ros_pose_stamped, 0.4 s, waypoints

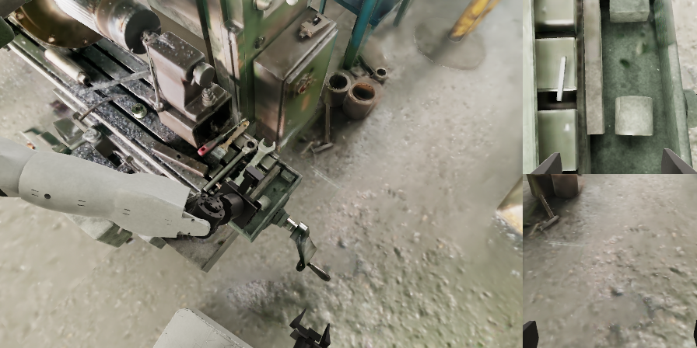R 440 -264 -368, 93 -3 -37, -3 -100 2, 89. L 586 86 51, 59 -11 -80, -18 -98 0, 55. Base. Camera 383 -69 820, 33 20 -92, 52 -86 0
right_pose: {position: {x: 0.4403, y: -0.2641, z: -0.3675}, orientation: {x: 0.827, y: -0.005, z: 0.562, w: 0.015}}
right_gripper: {position: 0.0889}
left_pose: {position: {x: 0.5859, y: 0.0860, z: 0.0515}, orientation: {x: 0.944, y: -0.088, z: 0.317, w: 0.028}}
left_gripper: {position: 0.0550}
base: {forward: 0.0000, left: 0.0000, turn_left: 0.000}

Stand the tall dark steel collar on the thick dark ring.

right_pose: {position: {x: 0.4397, y: -0.2646, z: -0.3674}, orientation: {x: 0.828, y: -0.002, z: 0.561, w: 0.015}}
left_pose: {position: {x: 0.5939, y: 0.0748, z: 0.0383}, orientation: {x: 0.944, y: -0.088, z: 0.317, w: 0.028}}
left_gripper: {position: 0.0558}
base: {forward: -0.0001, left: 0.0002, turn_left: 0.000}
